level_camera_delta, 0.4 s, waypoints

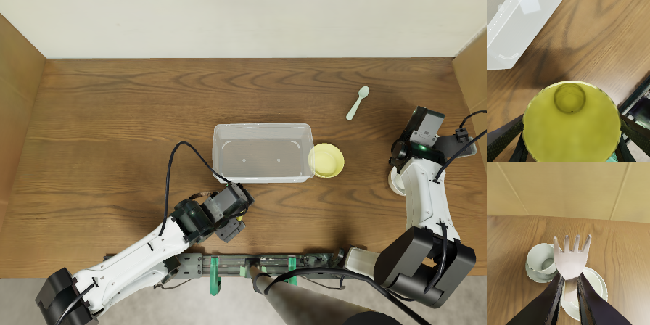R 530 702 255, 82 55 13, 11 6 -99, 16. L -40 798 106, 25 95 19, 64 -2 -77, 75. Camera 911, 0 95 32, 100 0 0

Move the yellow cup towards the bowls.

R514492485493506490485 L510497500503501499486
